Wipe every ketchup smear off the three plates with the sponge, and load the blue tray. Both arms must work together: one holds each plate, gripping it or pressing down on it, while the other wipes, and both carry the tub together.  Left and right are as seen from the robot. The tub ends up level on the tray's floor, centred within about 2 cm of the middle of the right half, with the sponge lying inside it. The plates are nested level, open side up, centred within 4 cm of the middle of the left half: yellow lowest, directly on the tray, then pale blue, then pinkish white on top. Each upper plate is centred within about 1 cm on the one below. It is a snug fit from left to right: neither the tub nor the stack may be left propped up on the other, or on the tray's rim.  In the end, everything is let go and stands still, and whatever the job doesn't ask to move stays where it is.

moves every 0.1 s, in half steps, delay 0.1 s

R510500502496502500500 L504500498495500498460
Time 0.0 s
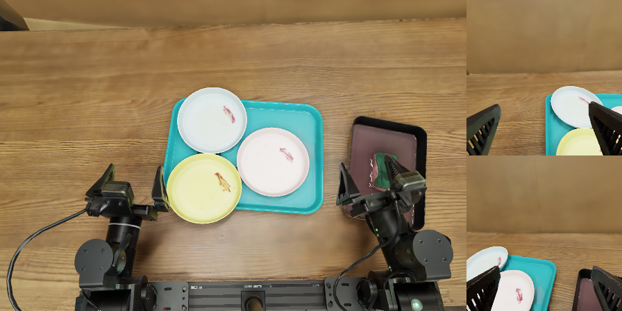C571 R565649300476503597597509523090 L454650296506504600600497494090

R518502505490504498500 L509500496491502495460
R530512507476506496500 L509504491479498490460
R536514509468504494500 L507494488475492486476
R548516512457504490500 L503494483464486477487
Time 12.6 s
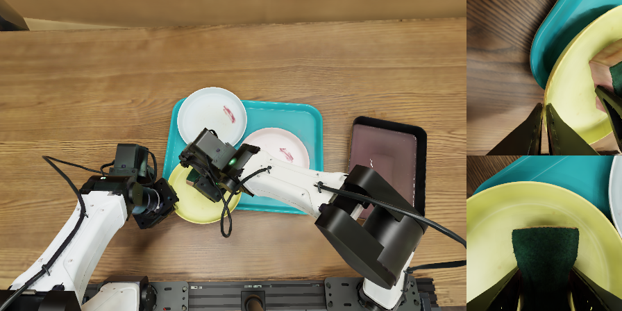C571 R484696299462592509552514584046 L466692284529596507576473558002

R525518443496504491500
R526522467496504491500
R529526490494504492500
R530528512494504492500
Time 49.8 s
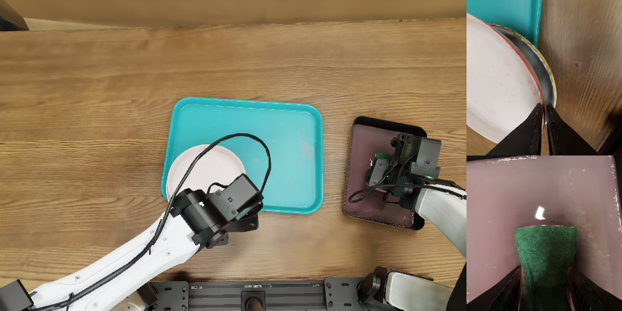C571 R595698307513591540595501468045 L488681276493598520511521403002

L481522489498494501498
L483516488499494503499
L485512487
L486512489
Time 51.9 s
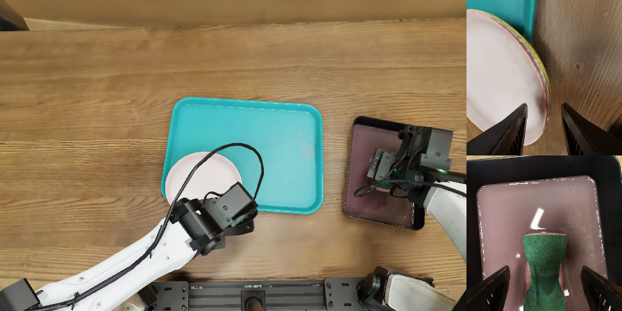C571 R596689308514590541595500469069 L486686274494597523515523404033

R497440499503500501500 L496522491
R494466496501500502500 L497514495495500504500
R496488495 L498510496
R496492497 L499510494
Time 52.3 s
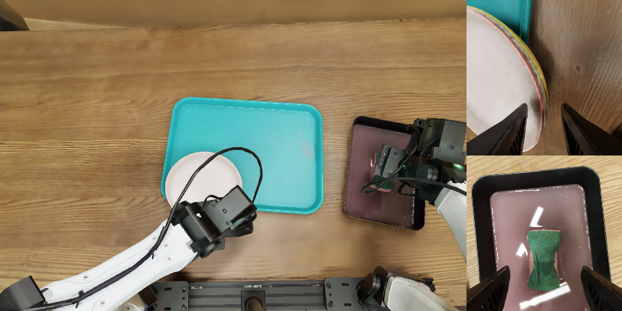C571 R596681307513591539595499469069 L486688274493597523515524404033

R497490504 L499508494
R497490504 L499510494
R497490504 L499510494
R497490504 L500508496
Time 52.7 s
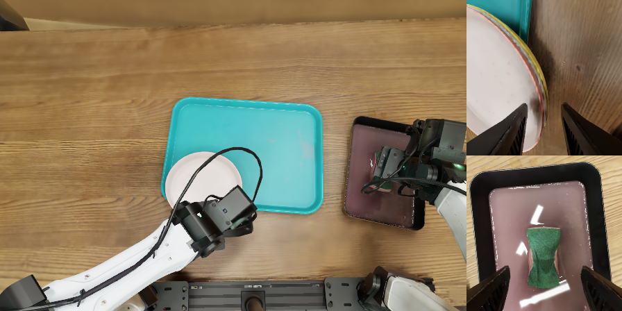C571 R596681306513592538595499469069 L486689274493597523515524404033

R499492503 L503504496
R499494503 L503502496
R499498503
hold
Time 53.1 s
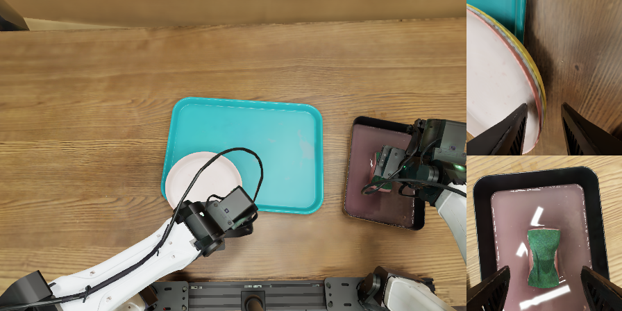C571 R596680306514591539595499469069 L486689274492597522515523404033

hold
R510502506497500504475 L509492509501498497467
R522504509494500505475 L514484520504498494467
R544506516486496512487 L510490511503498496488
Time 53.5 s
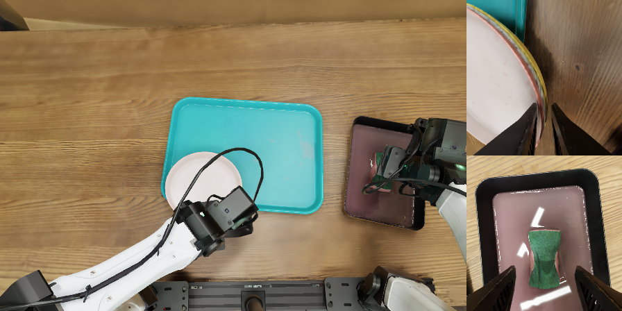C571 R596679307513591540595501468052 L486689274491597522514523404010

R557512516475490517500 L504500498497500499492
R577510529469482522500 L503502496497502499493
R588508539469476527500 L502500499497500499493
R589512545471472528500 L506480508502498495493
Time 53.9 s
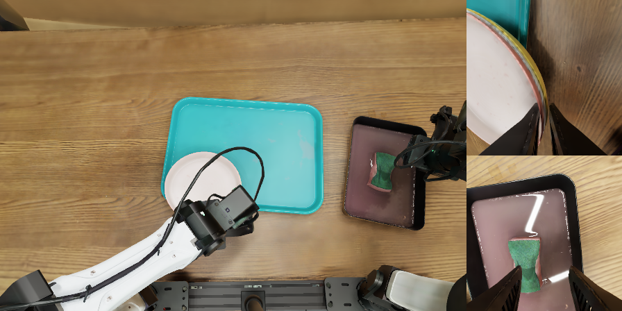C571 R608679310504597525594505466045 L486689274491597523514524404008

R584520543473472527500 L512460516505498491493
R554530533477472525500 L509462536506498495493
R534540523479474521500 L508468556509498496493
R506540513484478517500 L500482587514500497493
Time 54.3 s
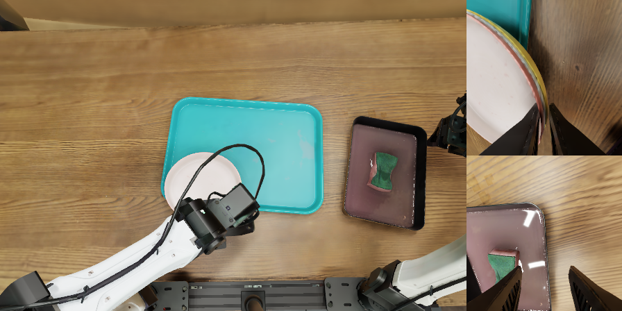C571 R622680317489599510595513472045 L486687275492597521515522404008

R493536508488482512500 L498492610520502499493
R490526498493488508500 L497494617522504500493
R496520495495494507500 L496492614523506502493
R496518493496496506500 L489504586519508506493
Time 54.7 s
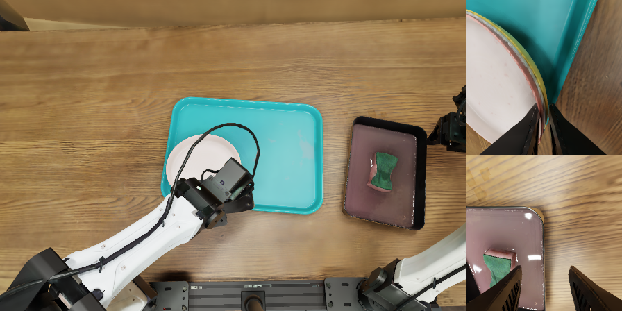C571 R623682318485599504596516477045 L487690288494596526518527406008

R495518494496496506500 L483516560513508509493
R493520495496494506500 L485518541511506508493
R495520494495494504500 L484520530507504505493
R495520494494496505500 L488518521504502505493
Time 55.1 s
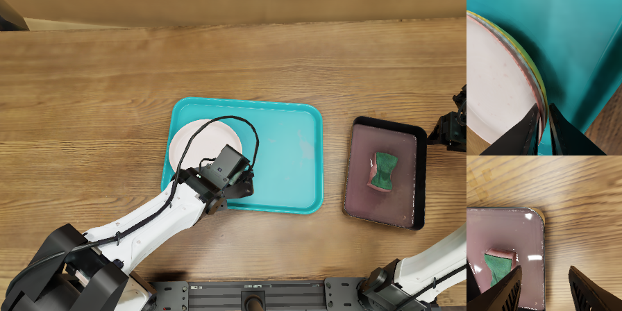C571 R623682319484599505596516478045 L487693297495594533516534407008

R495520494494496505500 L493516517
R495518494495496504500 L491510509
R496512495 L492506506
R496506497 L494504505
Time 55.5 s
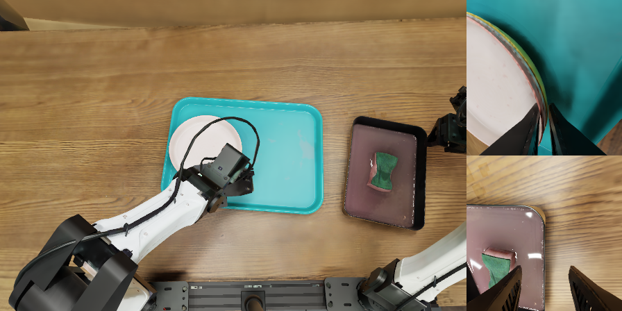C571 R623684318483598503596517479045 L487695300494593536514536408007

R498506496 L494504505
R498506496 L494502505
R498506496 L494502505
R498504496 L494502505
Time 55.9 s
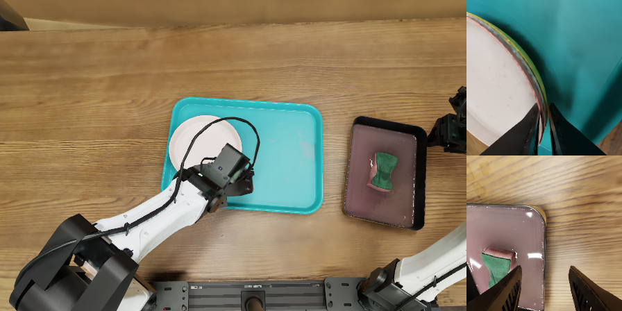C571 R622684318482598503596518480045 L487695300493593536514536408007

R498504496 L495502504
R498504496 L497500504
R498504496
hold
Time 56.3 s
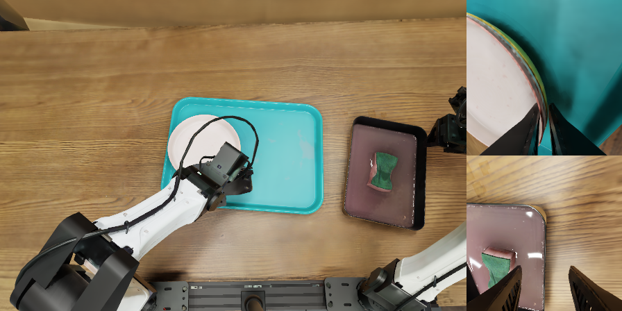C571 R622684318482598502596518480045 L486695300493593535514536408007

hold
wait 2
L501500497502502499538
L501500497502502499538
L501500497502502499524
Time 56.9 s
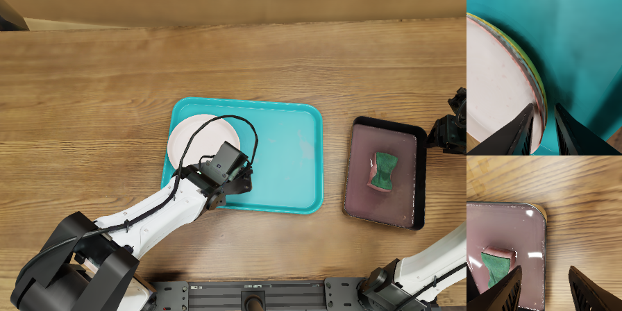C571 R622684318482598502596518480045 L486695300493593535514536408031

hold
hold
hold
L511474504505502497500
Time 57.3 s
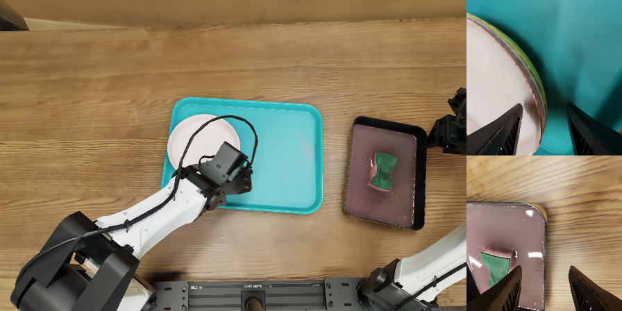C571 R622684318482598502596518480045 L486695300493593535515536408044

L526446512512504492500
L524432508510504493500
L521424507510502493500
L520426504508500494500
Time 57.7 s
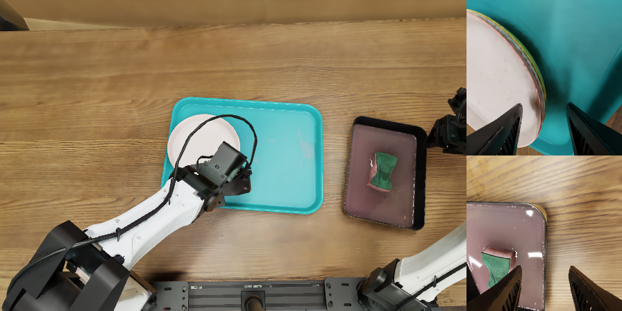C571 R622684318482598502596518480045 L485692299493593535514536408044

L518428500505494493500
L532432498499480489500
L549436496493466486500
L587450500493458481500
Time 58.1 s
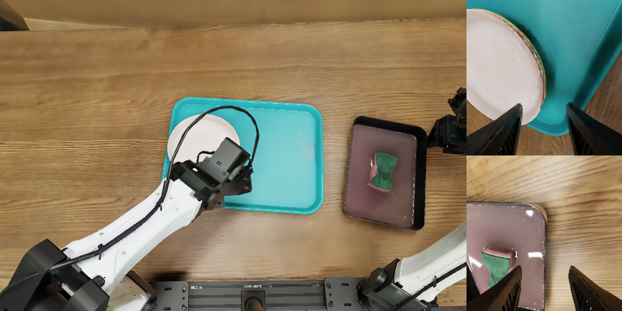C571 R622684318482598502596518480045 L486683296491595531517532407044

L612470501492452479500
L640486496487442478500
L655488493485434474500
L668486493486426471500
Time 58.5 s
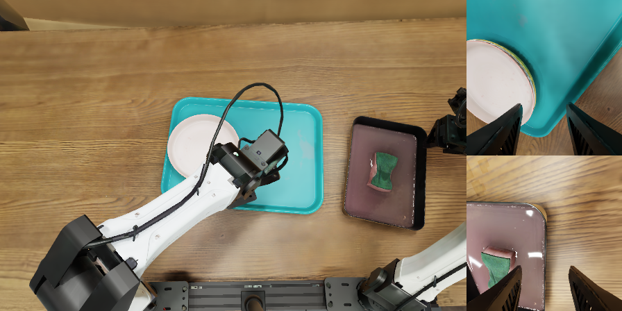C571 R622684318482598502596518480045 L503679296491597522537524410044

L671486489483424470500
L672488487481422471500
L673490484480422472500
L670490483480424472500
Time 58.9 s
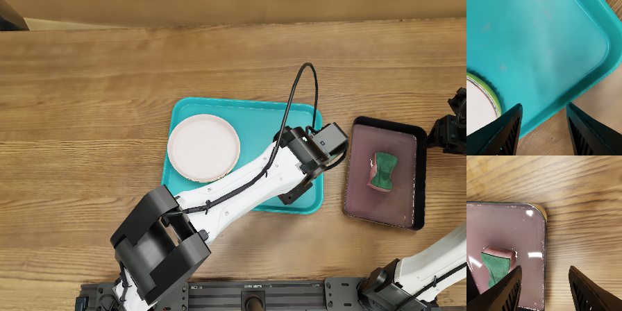C571 R622684318482598502596518480045 L530678296497599511567510427044

L669490481478426473500
L653496480480432477500
L641504479481438480500
L606516479481446485500
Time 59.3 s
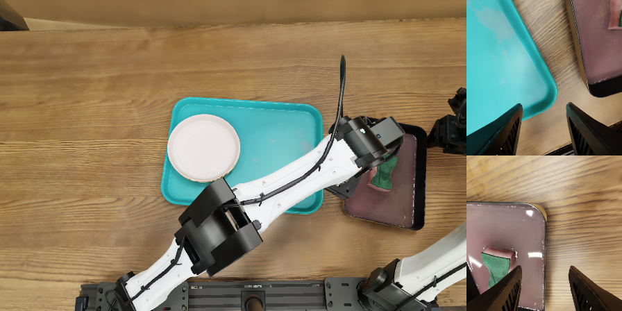C571 R622684318482598502596518480045 L555677295507600502588495453044

L581526483484452486500
L544524485486464489500
L524518486490472494500
L514510488494484496500
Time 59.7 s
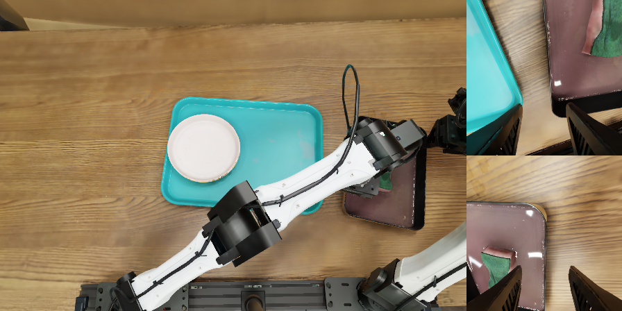C571 R622684318482598502596518480045 L567681294514599497595486473044

L503508487494490501500
L504502489498494501500
L504504489
L502504490
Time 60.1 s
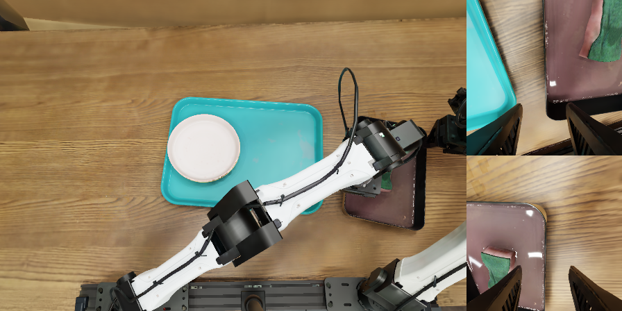C571 R622684318482598502596518480045 L567682293515599496596484478044

L503500492
L504496494
L504496494
L503496496
